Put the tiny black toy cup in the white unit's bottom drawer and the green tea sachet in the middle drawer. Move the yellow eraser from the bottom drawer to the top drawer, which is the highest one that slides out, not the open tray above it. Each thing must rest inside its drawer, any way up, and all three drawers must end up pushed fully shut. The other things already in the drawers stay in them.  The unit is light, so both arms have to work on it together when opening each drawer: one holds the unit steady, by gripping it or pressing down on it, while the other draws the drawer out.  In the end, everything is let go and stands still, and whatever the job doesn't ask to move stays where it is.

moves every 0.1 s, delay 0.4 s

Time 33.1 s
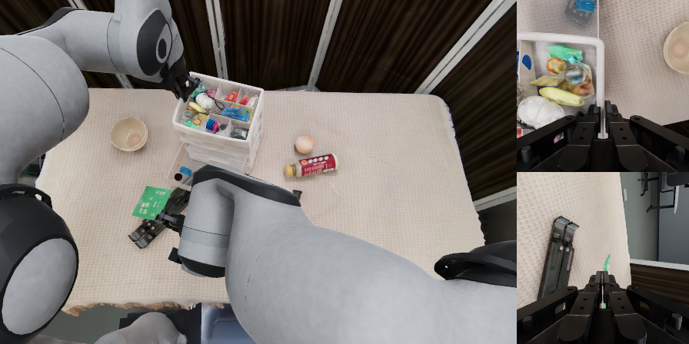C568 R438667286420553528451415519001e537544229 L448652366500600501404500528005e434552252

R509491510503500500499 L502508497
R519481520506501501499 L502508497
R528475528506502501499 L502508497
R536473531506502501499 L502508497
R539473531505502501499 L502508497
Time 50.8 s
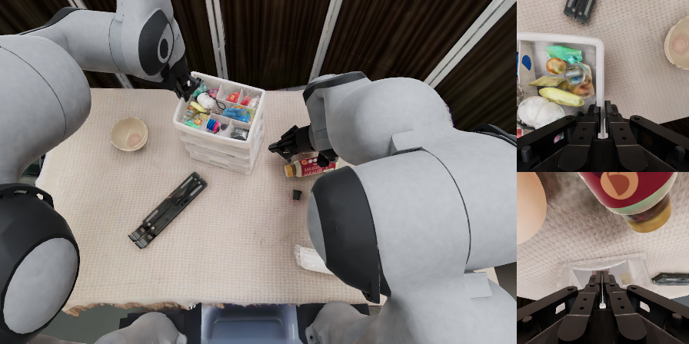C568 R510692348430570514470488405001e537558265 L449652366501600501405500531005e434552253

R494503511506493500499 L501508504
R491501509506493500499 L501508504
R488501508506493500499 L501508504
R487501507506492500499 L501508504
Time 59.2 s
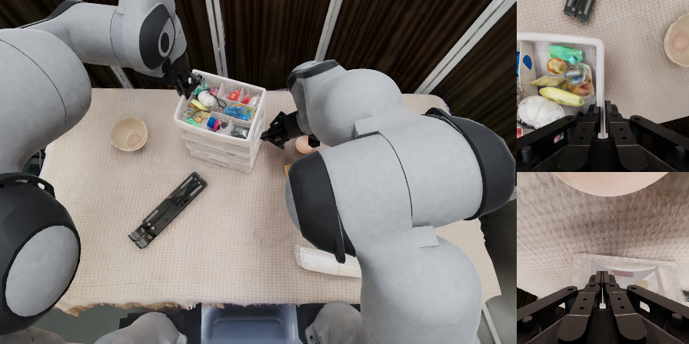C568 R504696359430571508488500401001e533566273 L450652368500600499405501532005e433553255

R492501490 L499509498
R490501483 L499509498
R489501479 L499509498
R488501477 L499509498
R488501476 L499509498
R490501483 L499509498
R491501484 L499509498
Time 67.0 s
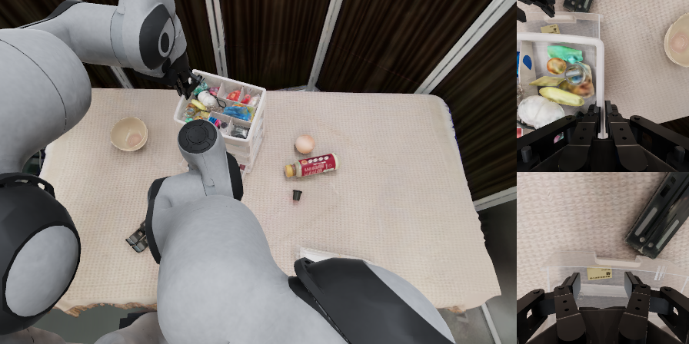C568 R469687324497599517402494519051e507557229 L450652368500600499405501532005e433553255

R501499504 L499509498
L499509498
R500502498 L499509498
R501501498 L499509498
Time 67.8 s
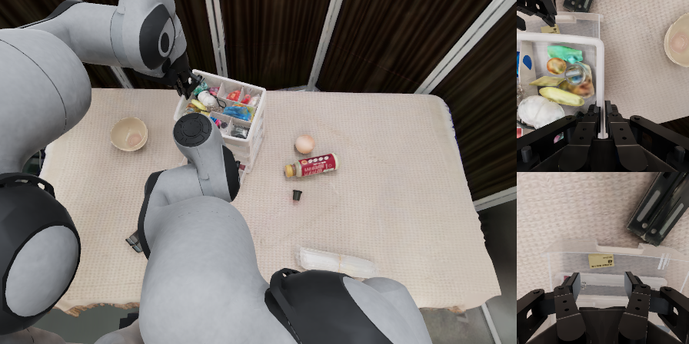C568 R471686328501598519402497522051e503559227 L450652368500600499405501532005e433553255

R502514505 L499509498
R502520506 L499509498
R501524508e477520503 L499509498
R499524509e474524500 L499509498
R498524509502498500500 L499509498
R497524507502497499500 L499509498
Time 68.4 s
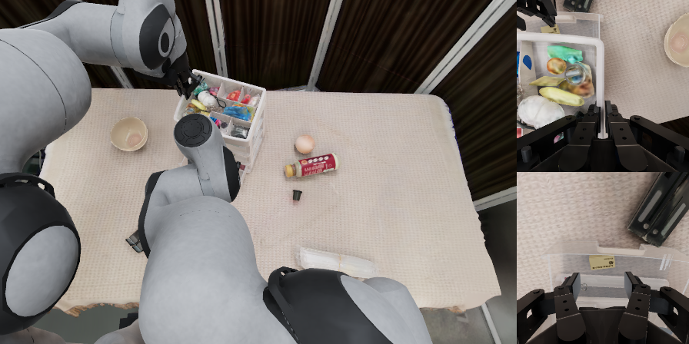C568 R471688328501598518403497523051e502560227 L450652368500600499405501532005e433553255

R497523505501497500500 L499509498
R497521506501497500500e481521501 L499509498
R498519508502497501500e482520501 L499509498
R498514508502496500500 L499509498
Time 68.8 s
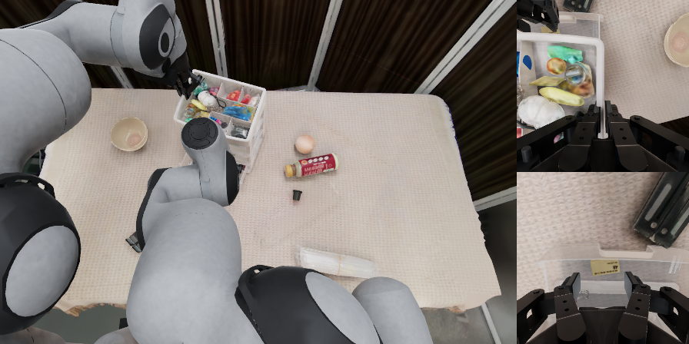C568 R472693328501599517403497525051e498564228 L450652368500600499405501532005e433553255

R498510506502496500500 L499509498
R497507504501496500500 L499509498
R497504503501497500500 L499509498
R497503502500497500460 L499509498
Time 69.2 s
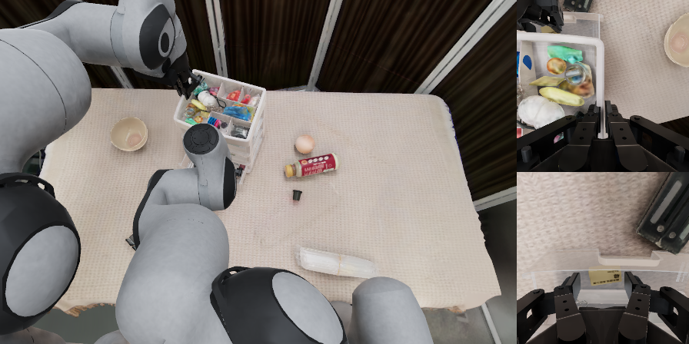C568 R472699329501599517403496525051e493568228 L450652368500600499405501532005e433553255

R497503502500497501460 L499509498
R498503501500498501460 L499509498
R499503501500498500461 L499509498
R499503501500499500462 L499509498
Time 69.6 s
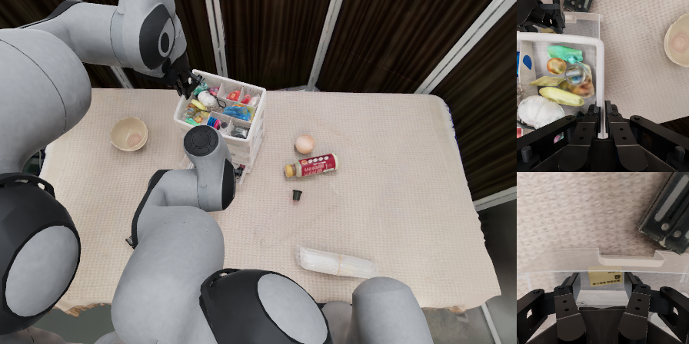C568 R472700329501598518403497524050e492571228 L450652368500600499405501532005e433553255

R499503501500500500462 L499509498
R499503500500500500462 L499509498
R499503500 L499509498
R499503499 L499509498
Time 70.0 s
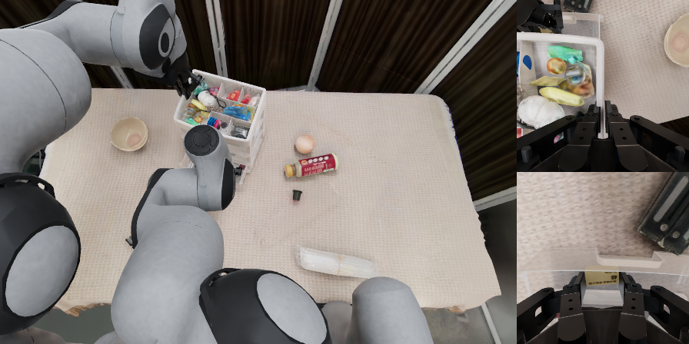C568 R471700330500598518403496522038e491571228 L450652368500600499405501532005e433553255

R499503499 L499509498
R499503498 L499509498
R498492498 L499509498
R498481498 L499509498
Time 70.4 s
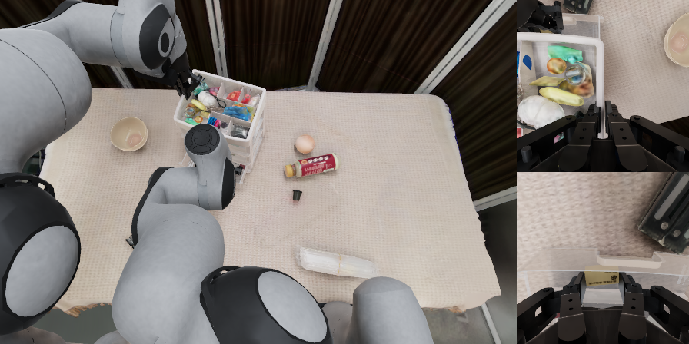C568 R472700330500598518403496522038e492571228 L450652368500600499405501532005e433553255

R498468496 L499509498
R499457495e512484474 L499509498
R500453491e514482470 L499509498
R501453488 L499509498
R505467488499503500490 L499509498
R508480488498503500490 L499509498
R511490488497503499490 L499509498
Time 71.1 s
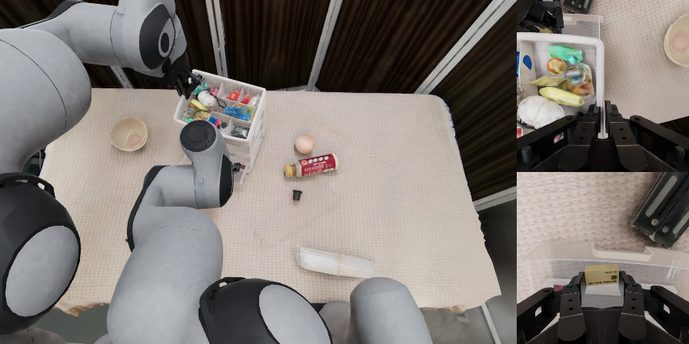C568 R470694331500598519402496520038e492570225 L450652368500600499405501532005e433553255

R512494489497504499490 L499509498
R511493490497504499490 L499509498
R510492491498504500490 L499509498
R508493492498503500490 L499509498
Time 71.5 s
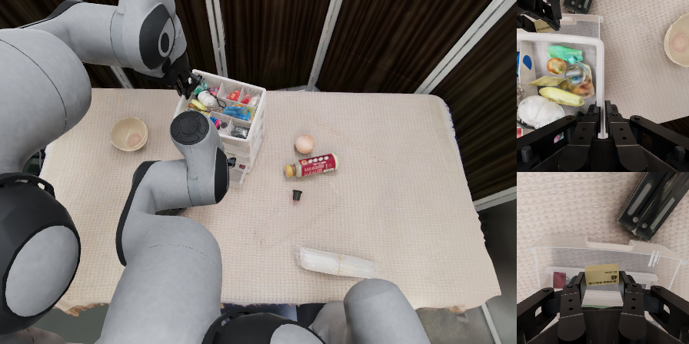C568 R468686331499598521402495519038e493568219 L450652368500600499405501532005e433553255

R504495493 L499509498
R501497495 L499509498
R500499498 L499509498
L499509498
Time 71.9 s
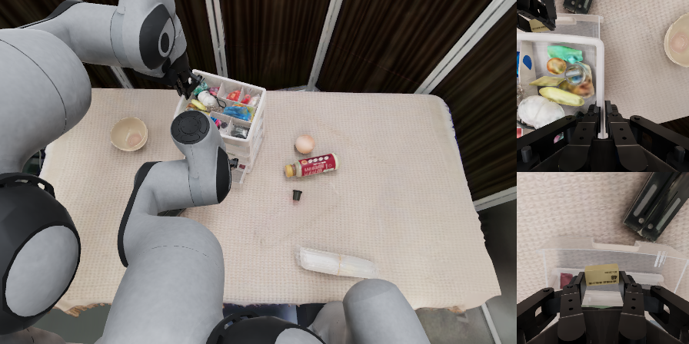C568 R470685330501598519402497521038e494567219 L450652368500600499405501532005e433553255

L499509498
R500500502 L499509498
R500500502 L499509498
R500500502 L499509498
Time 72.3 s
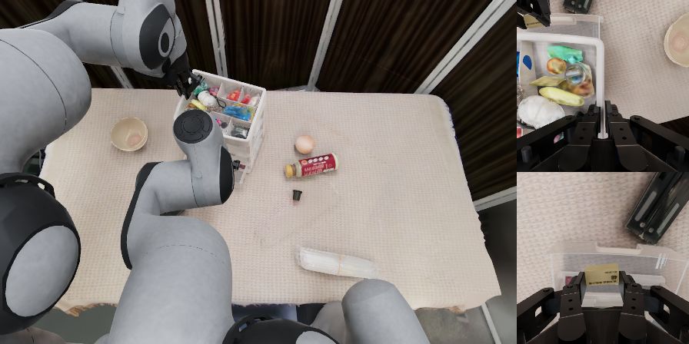C568 R471684328500598518403496523038e496565219 L450652368500600499405501532005e433553255

R500500502 L499509498
R500500502 L499509498
R500500502 L499509498
R500500502 L499509498
R510495492500497499490 L499509498
R520490483500494498490 L499509498
R519491482500494499490 L499509498
R523489475498492500490e518485478 L499509498
R527488471497490501490e524482477 L499509498
R531486468496489500490 L499509498
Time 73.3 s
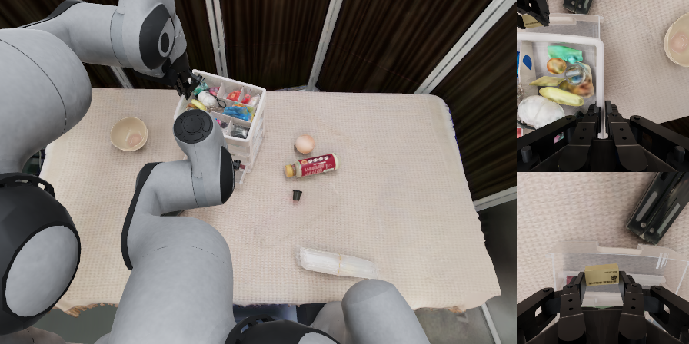C568 R472683327501598518402497522038e497564218 L450652368500600499405501532005e433553255

R536489469495490501490 L499509498
R540493471493491501490 L499509498
R542495474492491501490 L499509498
R543506483491489502490 L499509498
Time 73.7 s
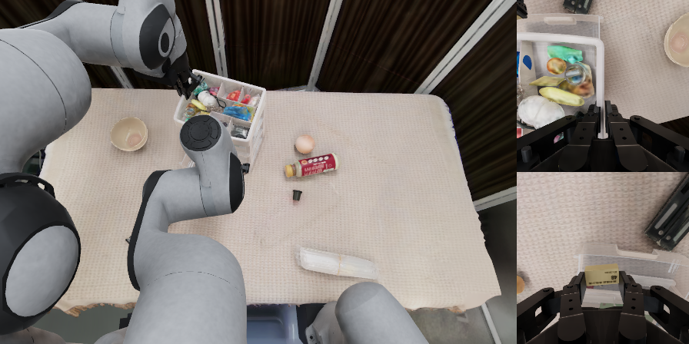C568 R479679322504598519401501516038e501561211 L450652368500600499405501532005e433553255

R542515490490488502490 L499509498
R537522495490487503490 L499509498
R527530498492483503490 L499509498
R517537502494478504490 L499509498
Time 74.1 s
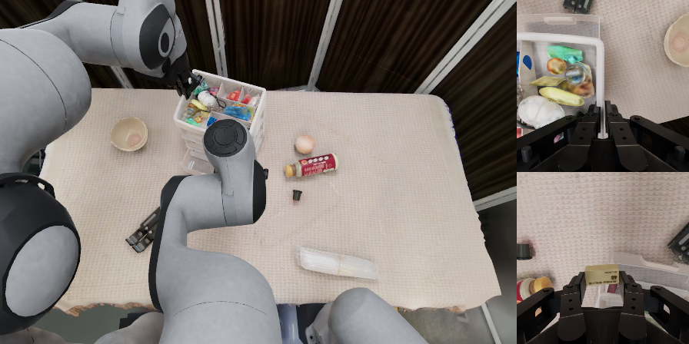C568 R491676315505599515401503510038e507557205 L450652368500600499405501532005e433553255

R505540501497476505490 L499509498
R497539500499475505490 L499509498
R493534500500480506490 L499509498
R492531501500485505490 L499509498
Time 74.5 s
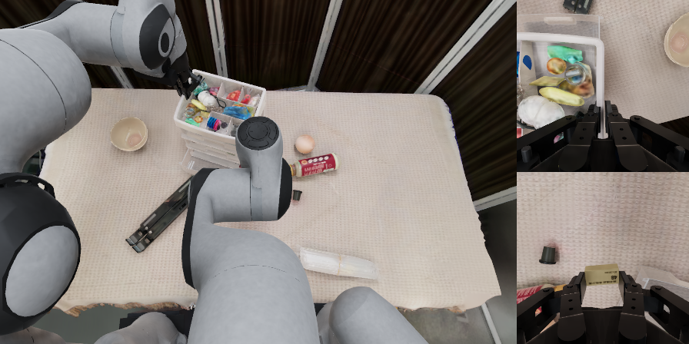C568 R504681313505600507400505498038e511554212 L450652368500600499405501532005e433553255

R493526502501491505490 L499509498
R494522504501494504490 L499509498
R494518506502496504490 L499509498
R495517508502497503490 L499509498
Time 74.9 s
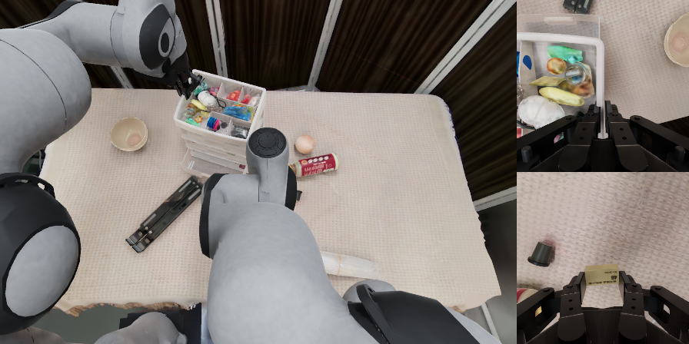C568 R506693312503600504403504477038e513552225 L450652368500600499405501532005e433553255

R497512509502498501490 L499509498
R499508509 L499509498
R499505509503499500490 L499509498
R498503508503499501490 L499509498
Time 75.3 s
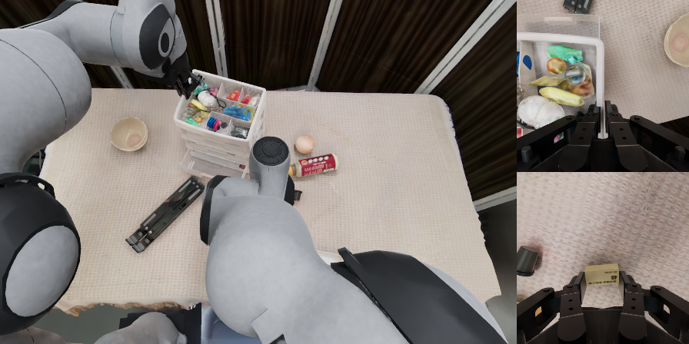C568 R505700310500600503404501472037e512554231 L450652368500600499405501532005e433553255

R498503508502499501514 L499509498
R498503508502498501514 L499509498
R498503507502499500514 L499509498
R499502507502499500508 L499509498
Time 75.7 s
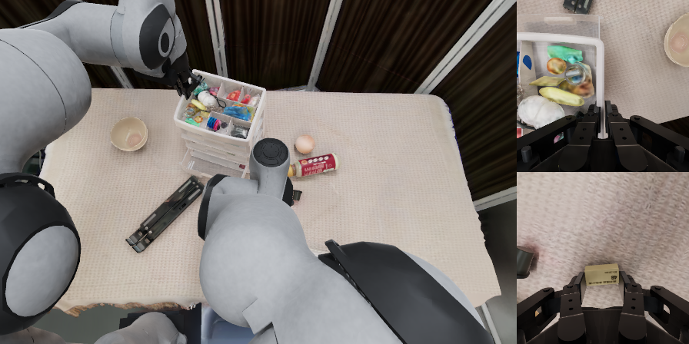C568 R505702311500600503404501472037e510555233 L450652368500600499405501532005e433553255

R500502505 L499509498
R501501502 L499509498
L499509498
L499509498
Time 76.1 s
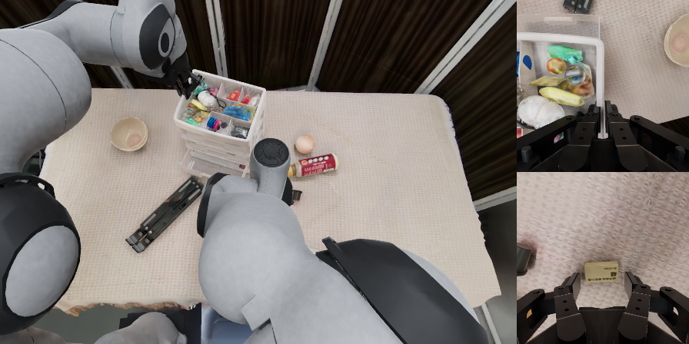C568 R504702312499600504404500471051e510555233 L450652368500600499405501532005e433553255

L499509498
L499509498
L499509498
R499485499 L499509498
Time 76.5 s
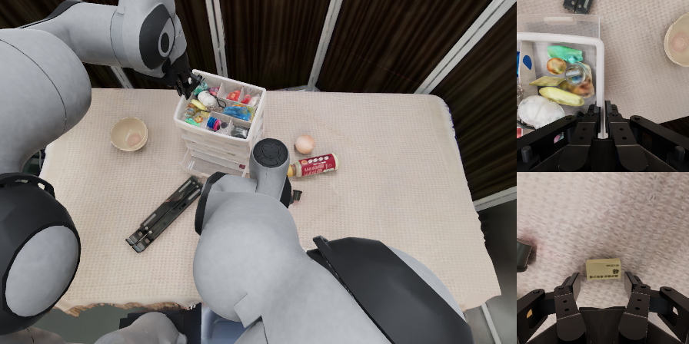C568 R504703313499600505404501471051e509556233 L450652368500600499405501532005e433553255

R499470499 L499509498
R499461498 L499509498
R497459491498502502500 L499509498
R497473484496502503500 L499509498
R499488481495502503500e531483496 L499509498
R501499481495502502500 L499509498
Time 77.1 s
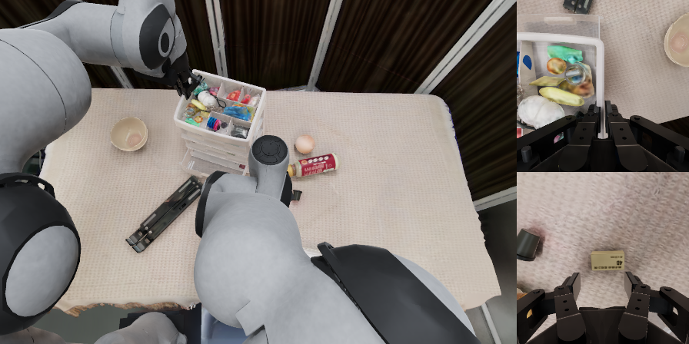C568 R505699316501600508405504469051e510555231 L450652368500600499405501532005e433553255

R502502484495503501500 L499509498
R502501487496503501500 L499509498
R501501489496502500500 L499509498
R500501490497502501500 L499509498
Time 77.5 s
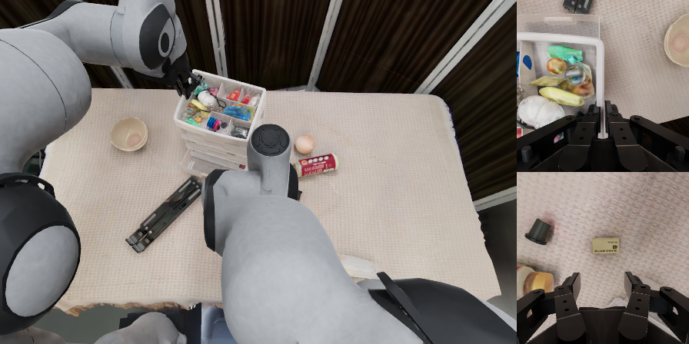C568 R504690316499600509405502469051e517551226 L450652368500600499405501532005e433553255

R499500493 L499509498
R499500496 L499509498
L499509498
L499509498
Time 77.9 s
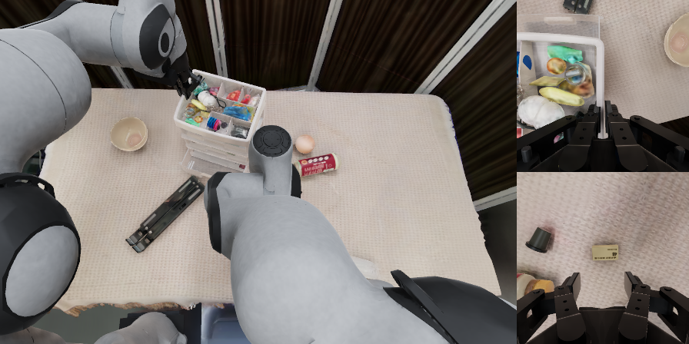C568 R504690314500600507405502470051e519549227 L450652368500600499405501532005e433553255

L499509498
R501500502 L499509498
R501500502 L499509498
R501500502 L499509498
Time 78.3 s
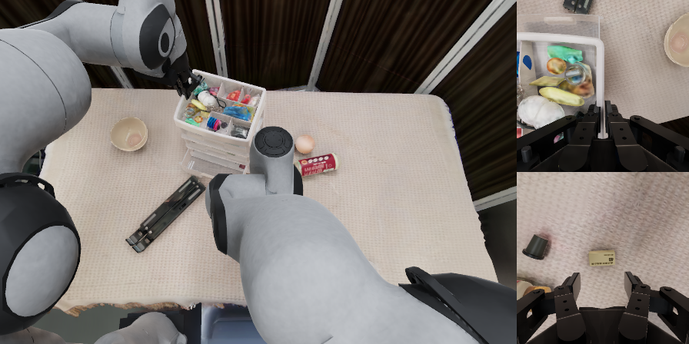C568 R504690312498600505404500471051e521549227 L450652368500600499405501532005e433553255

R501500502 L499509498
R501500502 L499509498
R501500502 L499509498
R501500502 L499509498
R508494501501505499500 L499509498
R515489500502510498500 L499509498
R525481497502517498500 L499509498
R532478494502521499500 L499509498
R540480495500520501500 L499509498
R542484498499517503500 L499509498
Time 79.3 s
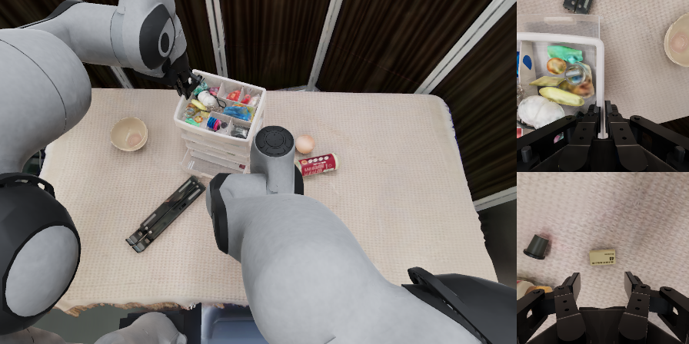C568 R505689313498600506404500473051e521548226 L450652368500600499405501532005e433553255

R539488500498515505500 L499509498
R529492500498511505500 L499509498
R520501499497509503500 L499509498
R513507499497507502500 L499509498
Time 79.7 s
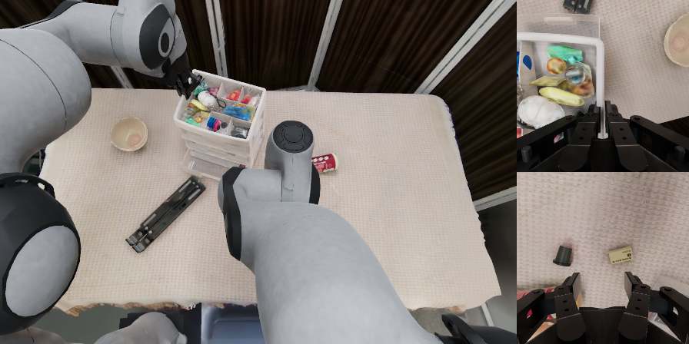C568 R515684312499600506400500491051e523547220 L450652368500600499405501532005e433553255

R509511499497506501500 L499509498
R507512499497507500500e499501515 L499509498
R505512500498506500500e500501515 L499509498
R502509502499505500500 L499509498
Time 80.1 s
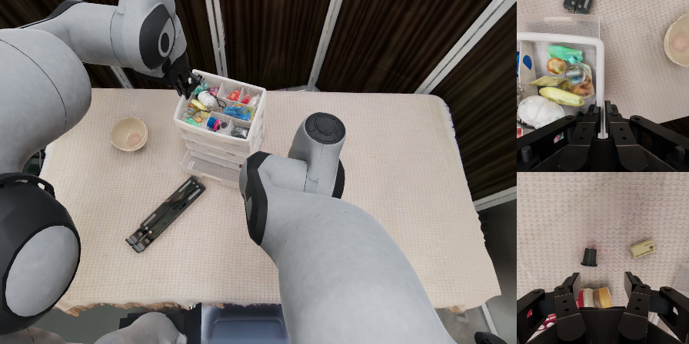C568 R525682313497600504400497505051e524547219 L450652368500600499405501532005e433553255

R500508503499504500500 L499509498
R499508504500505499500 L499509498
R499509505500505499500 L499509498
R498508506501505499500 L499509498
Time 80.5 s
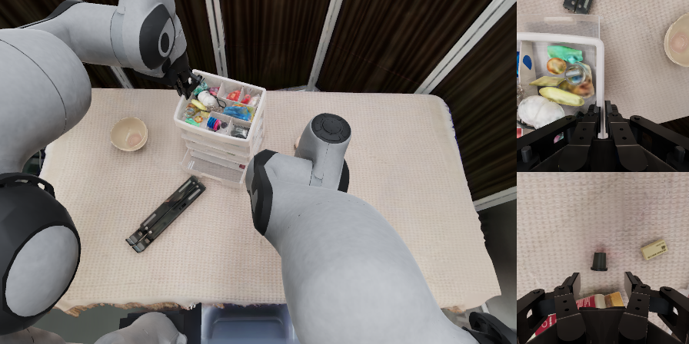C568 R529685312498600501401498511051e523547222 L450652368500600499405501532005e433553255

R496505507501503500500 L499509498
R495502507 L499509498
R494501507 L499509498
R494500506 L499509498
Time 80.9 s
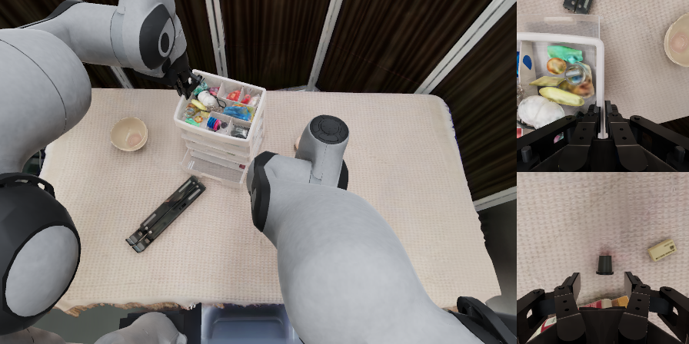C568 R531687311501600499401501516051e522548224 L450652368500600499405501532005e433553255

R494501505 L499509498
R495501504 L499509498
R497501503 L499509498
R498500501 L499509498
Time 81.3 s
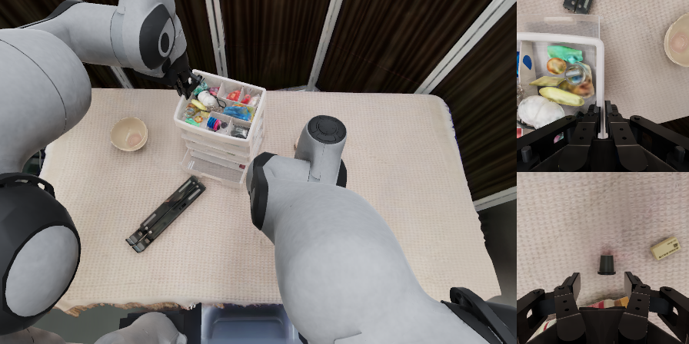C568 R531688312502600499402502518051e522548226 L450652368500600499405501532005e433553255

L499509498
L499509498
L499509498
L499509498
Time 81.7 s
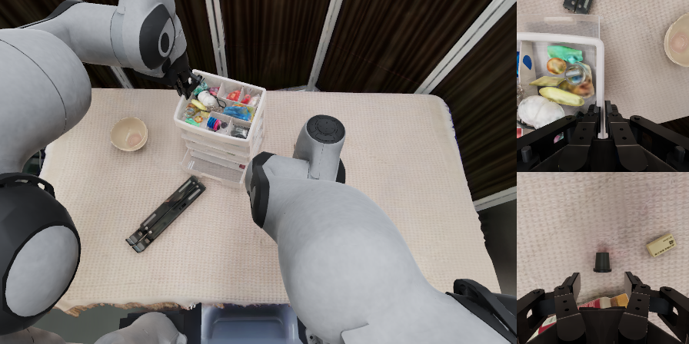C568 R529688313500600500402500518051e523548227 L450652368500600499405501532005e433553255

L499509498
R502509500500501500495 L499509498
R503519500500503500495 L499509498
R502525499 L499509498
R501526498 L499509498
R500524499 L499509498
